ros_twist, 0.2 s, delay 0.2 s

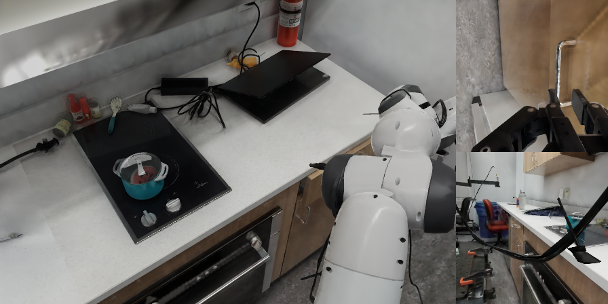R 386 -668 157, 41 5 -91, 91 0 41, 22. Camera 5 185 1077, 55 -39 -74, -57 -82 0

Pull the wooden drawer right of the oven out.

twist: {linear: {x: 0.007, y: -0.002, z: -0.003}, angular: {x: 0.00, y: -0.02, z: 0.00}}
gripper: {position: 0.022}
